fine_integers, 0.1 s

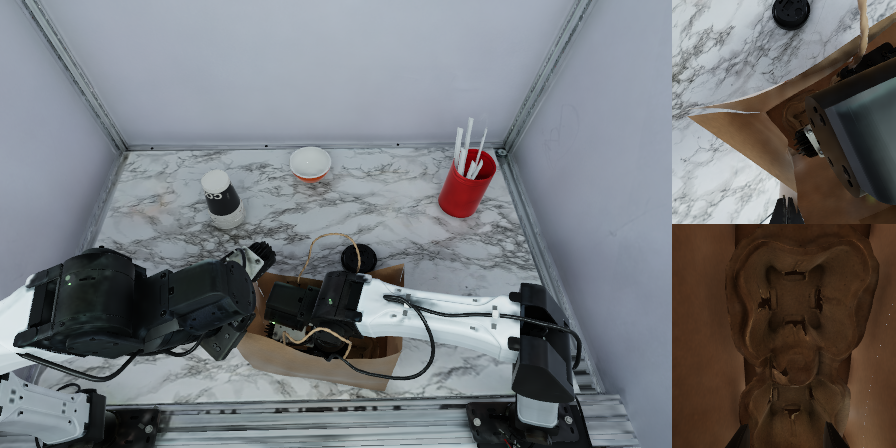R 121 -26 115, 7 7 -99, 98 -17 6, 40. L 122 97 299, 40 -27 -87, -65 -76 -6, 2. Camera -85 -34 827, 56 -2 -83, -2 -100 1
12146,-2593,11460,-23876,-20247,-1572,4047,12224,9748,29915,27441,-10331,7401,196

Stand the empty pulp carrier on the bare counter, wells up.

12635,-2823,9037,-24073,-20440,-1242,4016,12224,9748,29915,27441,-10331,7401,0
